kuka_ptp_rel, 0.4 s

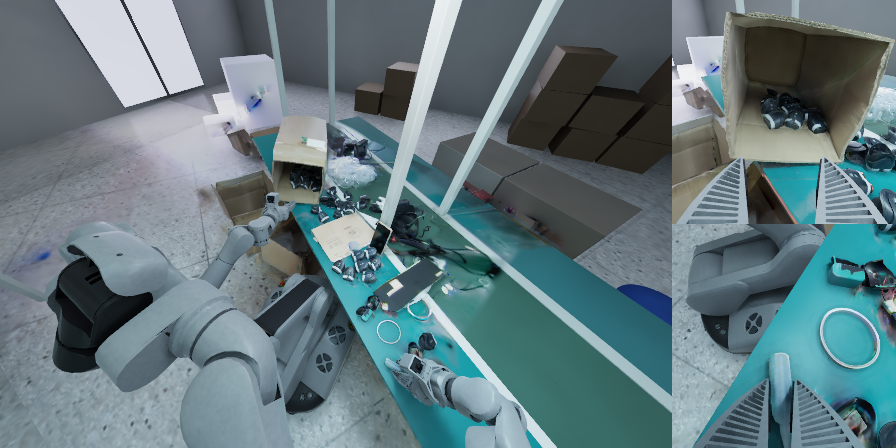R joints -161 -63 55 -95 10 24 67, 226 -470 25, 15 41 -90, 99 -8 13, 22. L joints 95 -5 13 -130 -9 48 43, 591 265 151, 84 39 -37, 42 -91 0, 77. Camera -2 -358 871, 59 33 -73, 50 -87 1

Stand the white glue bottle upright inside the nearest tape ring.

R: PTP_REL {A1 -2.45, A2 5.18, A3 8.04, A4 -10.35, A5 -3.65, A6 -3.22, A7 2.08}
R: GRIP(19.1)
L: GRIP(78.7)
